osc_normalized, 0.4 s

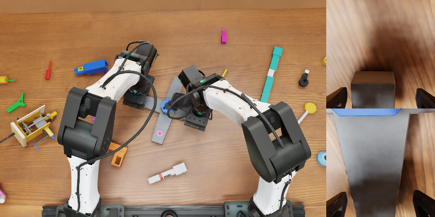R 310 -89 19, 1 0 -100, 94 -35 1, 71. L 383 103 23, 2 -1 -100, 94 -33 2, 71. Camera 21 36 913, 34 -1 -94, -2 -100 0

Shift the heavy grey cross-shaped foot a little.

[0.002, 0.000, 0.001, 0.005, -0.002, 0.000, -0.45, 0.001, 0.004, 0.003, 0.003, 0.001, -0.002, -0.46]
